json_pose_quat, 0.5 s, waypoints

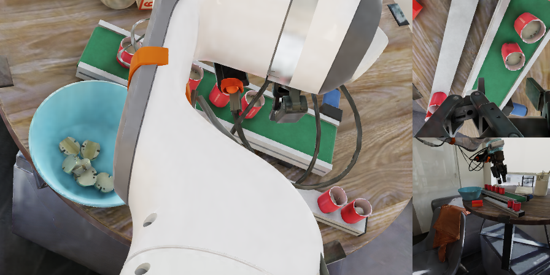R 640 -344 119, 0 -24 -97, 100 -7 1, 55. Camera 298 0 711, 40 -34 -85, -14 -94 31
{"arm": {"position": [0.640, -0.344, 0.119], "rotation": [0.086, 0.728, 0.676, -0.082], "gripper": 0.055}}

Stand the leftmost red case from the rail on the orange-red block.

{"arm": {"position": [0.523, -0.444, 0.102], "rotation": [0.002, 0.914, 0.406, -0.004], "gripper": 0.054}}
